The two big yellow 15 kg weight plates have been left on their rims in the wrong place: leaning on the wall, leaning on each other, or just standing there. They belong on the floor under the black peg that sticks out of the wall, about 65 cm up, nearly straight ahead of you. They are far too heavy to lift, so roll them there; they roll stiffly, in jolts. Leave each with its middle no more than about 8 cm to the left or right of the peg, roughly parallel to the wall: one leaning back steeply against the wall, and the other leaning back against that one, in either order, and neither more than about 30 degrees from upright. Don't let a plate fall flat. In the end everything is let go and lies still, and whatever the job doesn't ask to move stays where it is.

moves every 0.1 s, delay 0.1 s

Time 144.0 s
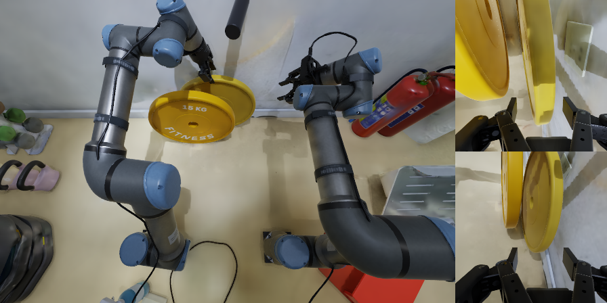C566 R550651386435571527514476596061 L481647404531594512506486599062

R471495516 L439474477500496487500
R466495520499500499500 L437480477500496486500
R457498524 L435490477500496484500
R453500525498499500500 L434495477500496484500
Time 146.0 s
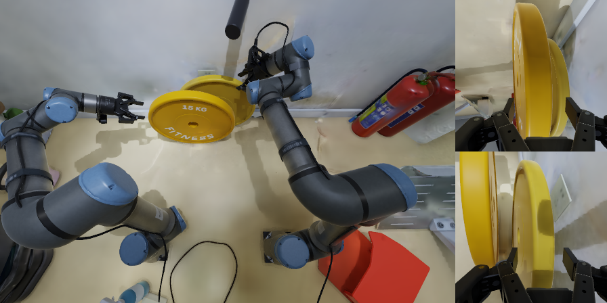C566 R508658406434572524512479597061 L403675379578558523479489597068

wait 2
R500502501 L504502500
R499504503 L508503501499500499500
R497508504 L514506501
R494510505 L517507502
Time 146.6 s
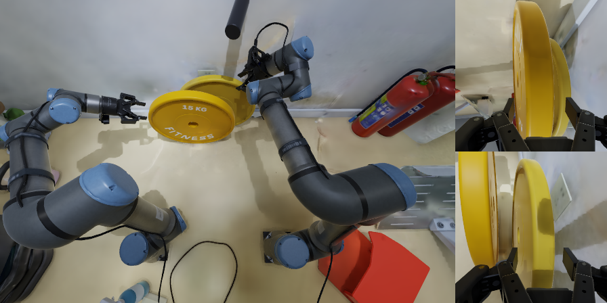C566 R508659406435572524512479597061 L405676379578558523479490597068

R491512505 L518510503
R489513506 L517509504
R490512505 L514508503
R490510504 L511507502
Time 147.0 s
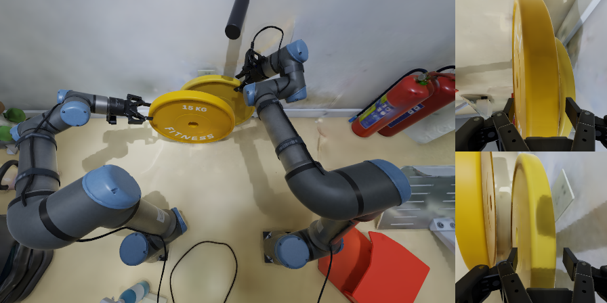C566 R505664408435572524512479597061 L411679381578558523479490597068

R494506502 L507504502
R495504501 L505503501
R499500501500500500460 L501500501500500499460
R500499501500500500460 L498499500500500499460
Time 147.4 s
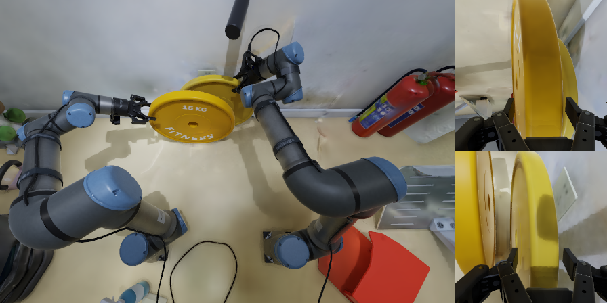C566 R503666409435572524512479597060 L413681381578558523479490597068

R501498501500500500460 L498498500500500500460
R501499501500500500460 L498499500500500500460
R501499501500500500462 L499499500500500501460
R501498501500500500462 L499499500500500500460
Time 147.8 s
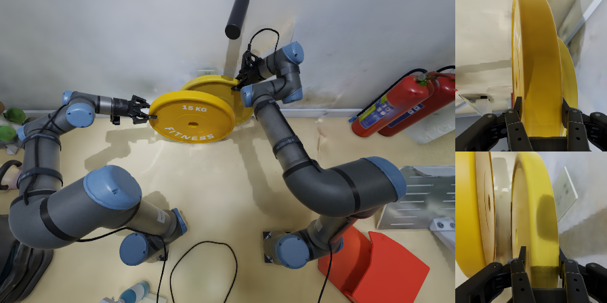C566 R503666409435572524512479597039 L413681381579557523479490597048

R500499501500500500462 L499499500500500500460
R500499501
hold
hold
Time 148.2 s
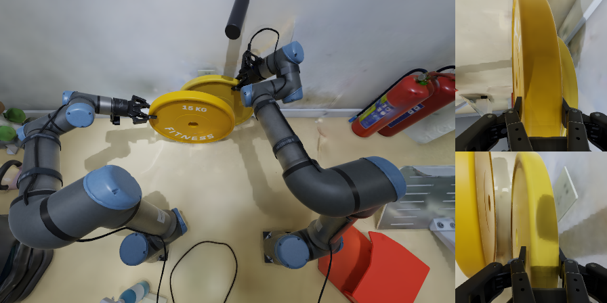C566 R503666409435572523512480597038 L413681381579557523479490597048

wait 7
R503499500
R506499500
R510500500
R513500501500501501490
R516501501
R518501501
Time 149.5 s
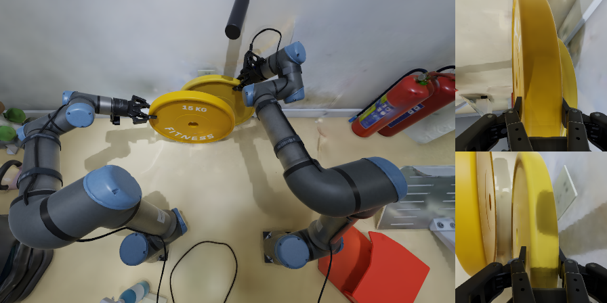C566 R505666409434571523512480597038 L413681381579557523479490597048

R520502501500501501490
R520502500
R500500500500500500490
R500500500
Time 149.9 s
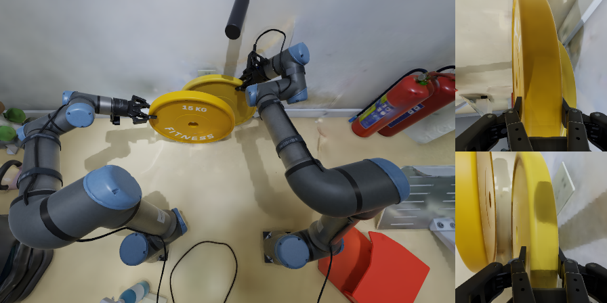C566 R508666409433571523512480597038 L413681381579557523479490597048

R496499501
R495500501
R495500501
R495500500
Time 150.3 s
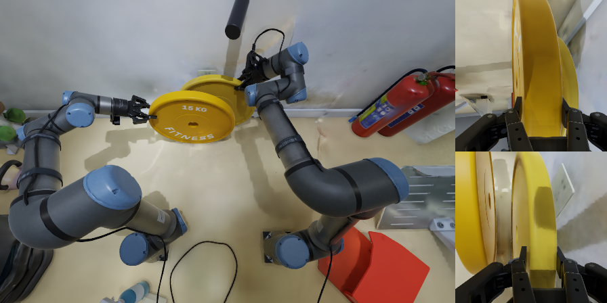C566 R507666409434571523513480597037 L413681381579557523479490597048

R495500499
R495500499
R495500499
R495500499
R496500498
R497500497
R502501497
R506501498500499501490
R512503499500500502490
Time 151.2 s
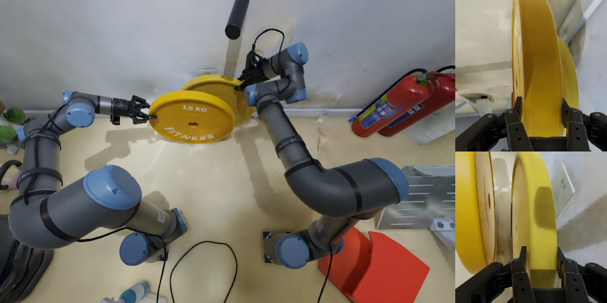C566 R507666409433571523513480597037 L413681381579557523479490597048

R516504500
R521505500500502501490
R523506500499501501490
R525507500499502501490
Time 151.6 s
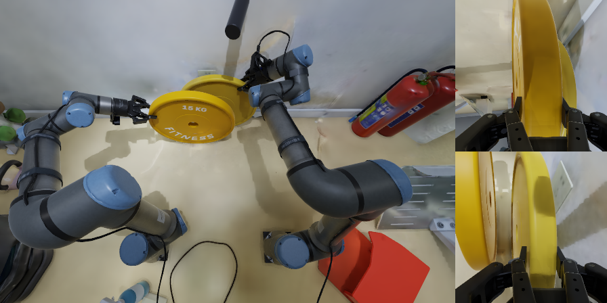C566 R511667409432569523513480597037 L413681381579557523479490597048

R526508500499501502490
R526509500499502502490
R528510500
R528512500498502502490
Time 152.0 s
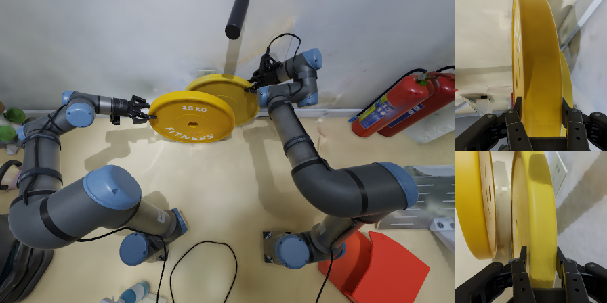C566 R520669409430567524515482597037 L413681381579557523479490597048

R529513499499502502490
R530515499498502503490
R530517499498502503490
R528517499498501503490
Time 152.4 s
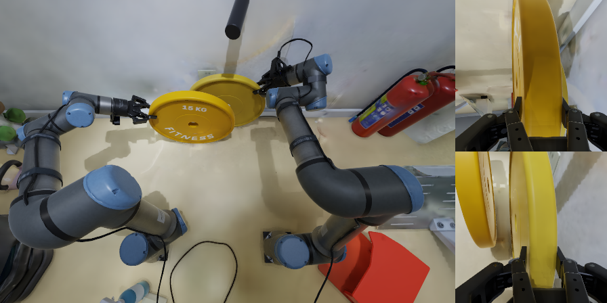C566 R530672409429566524518484597037 L413681381579557523479490597048

R527518498498501502490
R522517498498500502490
R519516498
R514514499498500502490
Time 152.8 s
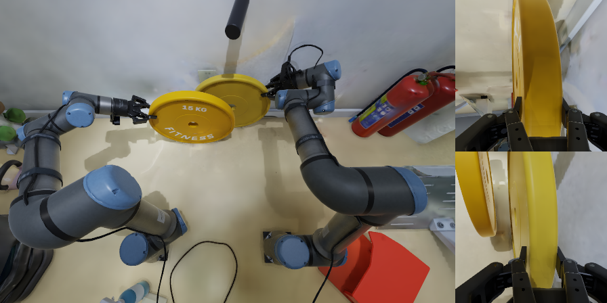C566 R540678409427564524520486597037 L413681381579557523479490597048

R512513499
R508511499499500502490
R506509498
R501506498
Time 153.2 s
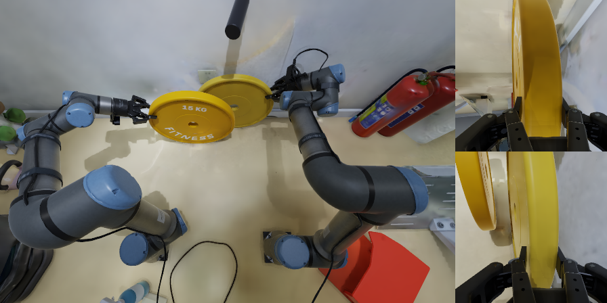C566 R546681409426563524521487597037 L413681381579557523479490597048

R497504498
R496502498
R495502498
R495502498
R495502498
R495502498
R495502498
R495502498
R495502498
R495502498
R495502498
R495502498
R497503498499500501490
R498504498499500502490
R500506498499500503490
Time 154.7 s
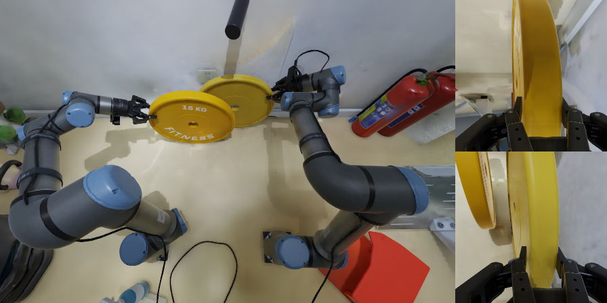C566 R547682409426563525521487597037 L413681381579557523479490597048

R502507499499499504490
R501506499499499503490
R500506499
R497503498499499501514
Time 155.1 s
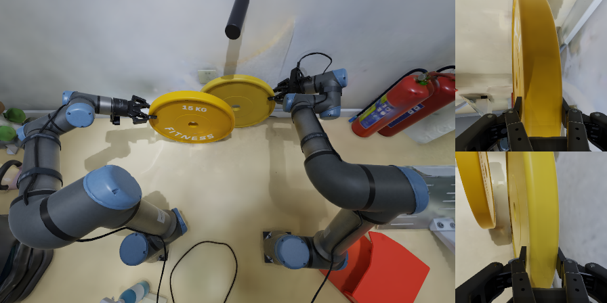C566 R549684409424560525522488597037 L413681381579557523479490597048

R496502498499499501512
R495502498499499501512
R497502499500500501506
R498501500
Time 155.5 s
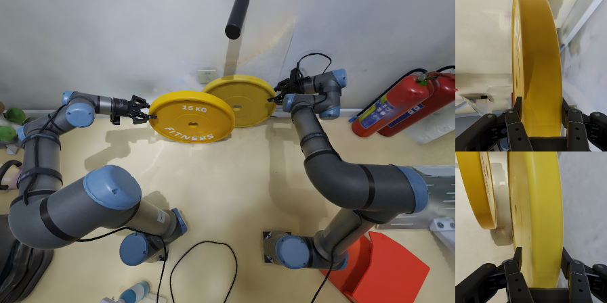C566 R548684409424560524521488597050 L413681381579557523479490597048

hold
hold
hold
hold
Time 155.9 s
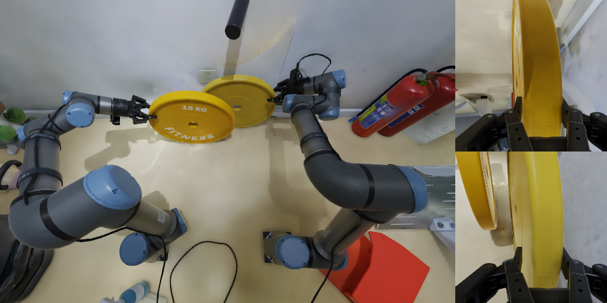C566 R548684409423560524522489597049 L413681381579557523479490597048

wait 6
R501500500501502500500
R501500500502504500500
R502500500504508499500
R502498501505511499500
R502498501506514499500
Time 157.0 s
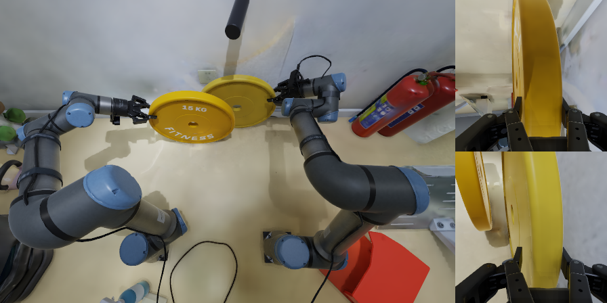C566 R548685409425559531528485595049 L413681381579557523479490597048

R502498501506514500500
R502498501505511500500
R502498501504508500500
R501498501502504500500
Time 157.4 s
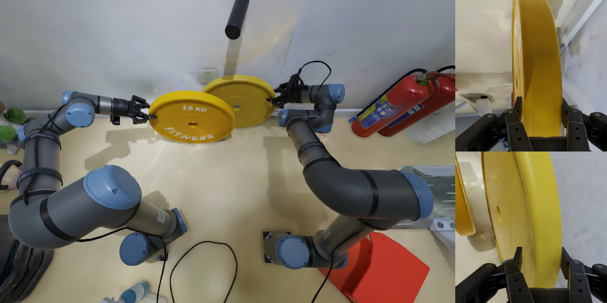C566 R549684410431556546542479588049 L413681381579557523479490597048

R500499501
R500499503499500500500
R500499505498500500500
R500499507497500500500
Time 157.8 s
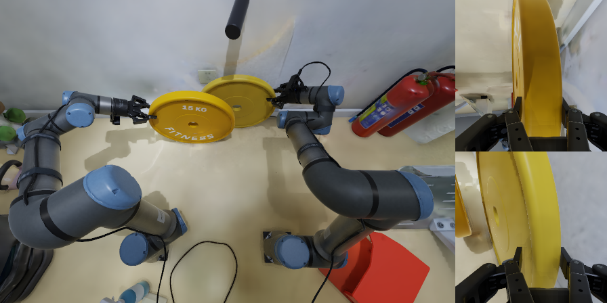C566 R549684410433556548544479587049 L413681381579557523479490597048

R500499508497500500500
R500499509496500500500
R500499510496500500500
R500500510496500500500
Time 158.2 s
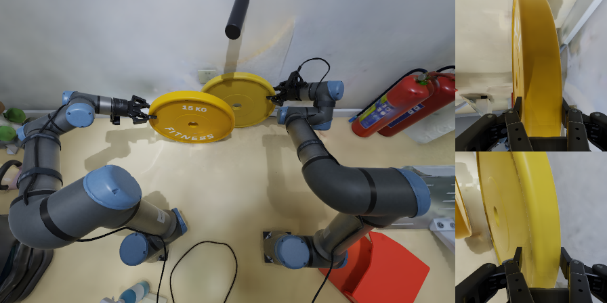C566 R549684413433558545544483588049 L413681381579557523479490597048

R500500510497500500500
R500500508497500500500
R500500507
R500501505498500500500
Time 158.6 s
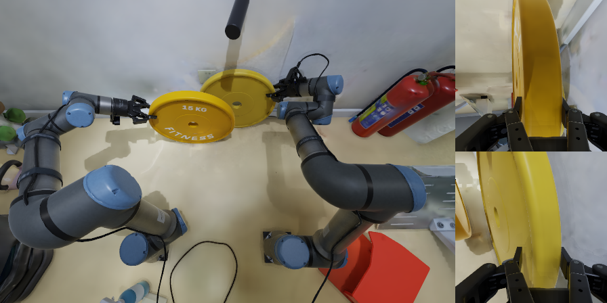C566 R549684416432560543544486589049 L413681381579557523479490597048

R500501504
R501500501
R502499499
R504497496499500500507
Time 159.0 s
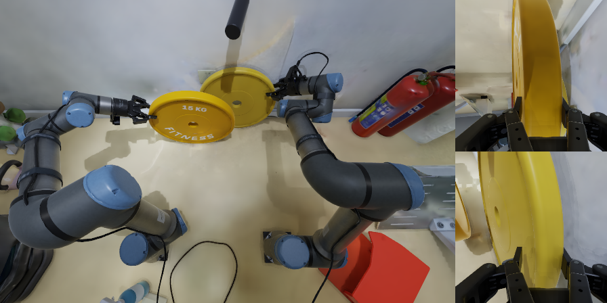C566 R549684417432560542544487589049 L413681381579557523479490597048

R506494494500500500507
R511489491500500500509
R514486489
R510489491
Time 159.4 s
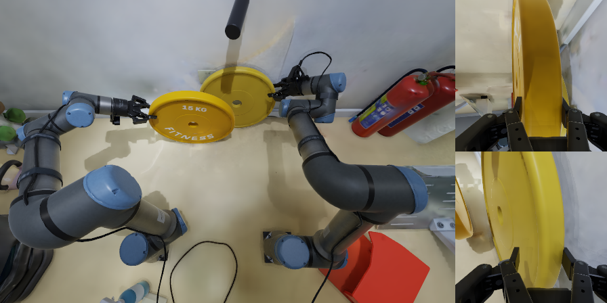C566 R551682415432561542544488589057 L413681381579557523479490597048

R504494496
hold
hold
hold
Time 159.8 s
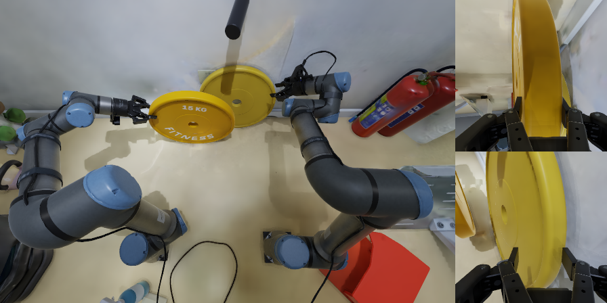C566 R553680414432561542544488589059 L413681381579557523479490597048

R503497498 L501498501500500501490
R506495496 L503496501
R512490492 L505495501500500503490
R516486489 L508493500501500503490
R524480483 L510491500501500503490
R528477479 L510491500501500503490
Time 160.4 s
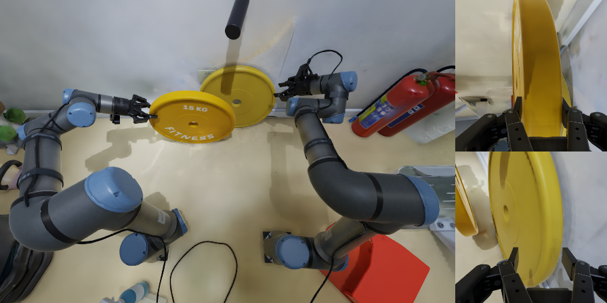C566 R558676411432561542544488589059 L414680381577560523479490597048

R534472473500500500512 L511491501500500503490
R536471470500500500512 L513490501500500504490
R539470467500500500524 L514489501501501503490
R539471467501500500513 L516489501501501503490
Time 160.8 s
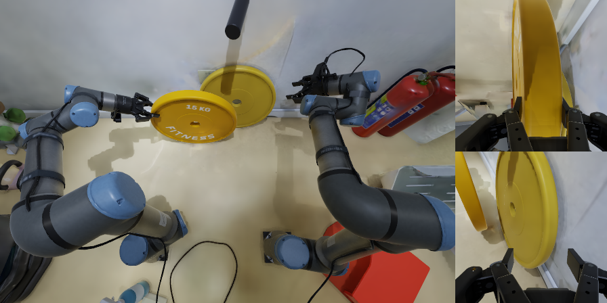C566 R570667401432561541544489589071 L417678381574563523479490597048

R536474469501500500516 L517488501
R533477472501500500505 L519488501501500502490
R527482477 L521487501
R523485481 L521487501502501501490
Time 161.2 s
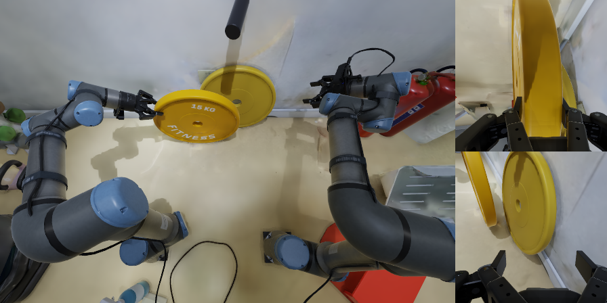C566 R583658390432561542544488589088 L423674382573565523480488597048

R515490487 L522487500
R511492491 L523487500501501501490
R505496496 L526487500501501502490
R503497498 L526488501
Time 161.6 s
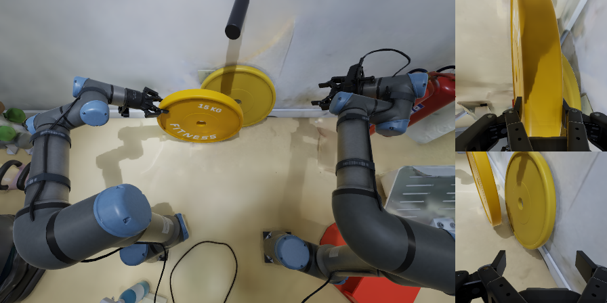C566 R588655386432561542544488589088 L431670382572566523481487597048

L527489501502501502490
L527489501
L529490501502502502490
L530491500
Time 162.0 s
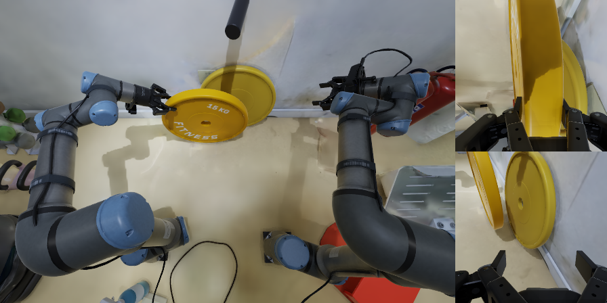C566 R589655386432561542544488589088 L441667382571567523483485597048

L529492500501502502490
L526493500
L521495501501501502490
L518496501
